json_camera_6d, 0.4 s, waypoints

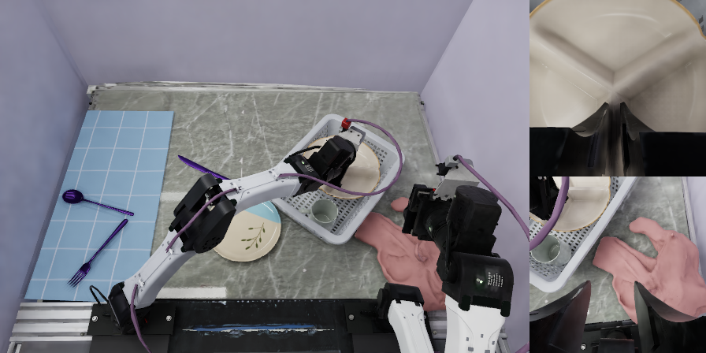R 316 73 758, 7 -40 91, 99 10 -4, 46. L 204 -17 1033, 51 -22 83, 78 51 -35, 10. Camera 961, 2 -52 -86
{"right": {"position": [0.316, 0.073, 0.758], "rotation": [0.077, -0.909, -0.409, 0.994, 0.101, -0.035], "gripper": 0.046}, "left": {"position": [0.204, -0.017, 1.033], "rotation": [0.350, -0.830, -0.434, 0.784, 0.513, -0.350], "gripper": 0.010}}

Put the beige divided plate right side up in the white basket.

{"right": {"position": [0.317, 0.073, 0.758], "rotation": [0.074, -0.910, -0.407, 0.995, 0.097, -0.036], "gripper": 0.046}, "left": {"position": [0.201, -0.004, 1.055], "rotation": [0.350, -0.831, -0.432, 0.785, 0.512, -0.349], "gripper": 0.000}}
